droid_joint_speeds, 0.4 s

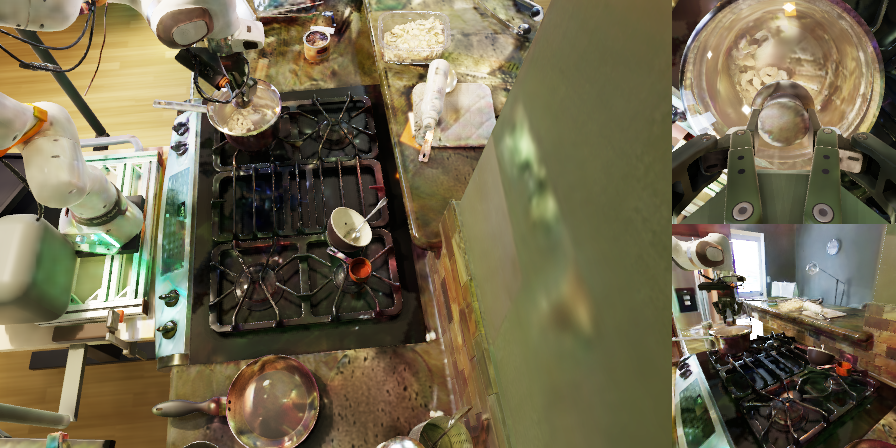R joints 19 -19 11 -142 2 124 -17, 379 207 193, 1 -2 -100, 70 -72 2, 40. Camera 568 -634 1110, 2 45 -89, 100 -8 -1

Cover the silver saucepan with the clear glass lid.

[0.01, 0.00, 0.00, 0.00, 0.00, 0.00, 0.00, 0.99]
